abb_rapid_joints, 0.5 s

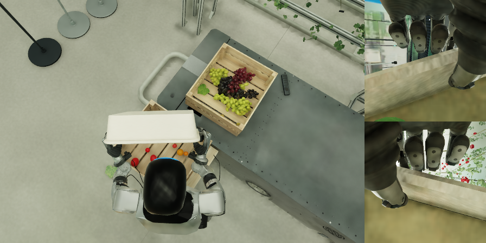R joints -20 -11 25 40 -31 -53 -76, 291 -95 416, 57 65 50, 51 -76 41, 24, tips -21 74 140, -21 114 144, -20 81 88, -31 83 81, -48 89 76. L joints -16 22 0 54 10 -75 57, 276 245 413, 73 -44 53, 35 90 27, 19, tips 8 77 140, 6 110 140, 11 85 89, 24 88 82, 39 94 78. Camera 19 -35 1418, 29 0 -96, 2 -100 1
T_ROB_R: MoveAbsJ [-19.9,-11.3,25.5,40.1,-31.1,-52.6,-76.2], vmax, fine, tool0;
T_ROB_R: g_MoveTo 23.9;
T_ROB_R: Set_thumb [-21.1,73.6,139.8];
T_ROB_R: Set_index [-21.4,114.4,143.8];
T_ROB_R: Set_middle [-19.9,80.6,88.2];
T_ROB_R: Set_ring [-31.0,82.6,80.5];
T_ROB_R: Set_little [-48.1,88.9,76.4];
T_ROB_L: MoveAbsJ [-15.7,21.9,0.1,54.3,10.2,-75.5,56.7], vmax, fine, tool0;
T_ROB_L: g_MoveTo 18.6;
T_ROB_L: Set_thumb [7.6,77.2,139.6];
T_ROB_L: Set_index [5.9,110.1,139.8];
T_ROB_L: Set_middle [10.8,84.5,89.5];
T_ROB_L: Set_ring [24.0,87.6,82.4];
T_ROB_L: Set_little [39.4,94.4,78.5];

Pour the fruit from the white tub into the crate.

T_ROB_R: MoveAbsJ [-23.7,-9.8,25.5,49.0,-25.4,-53.6,-72.2], vmax, fine, tool0;
T_ROB_R: g_MoveTo 0.0;
T_ROB_R: Set_thumb [-20.8,72.8,140.1];
T_ROB_L: MoveAbsJ [-18.0,22.5,-2.4,54.3,5.2,-68.4,51.7], vmax, fine, tool0;
T_ROB_L: g_MoveTo 0.0;
T_ROB_L: Set_thumb [7.6,76.9,139.7];
T_ROB_L: Set_index [5.8,110.2,139.9];
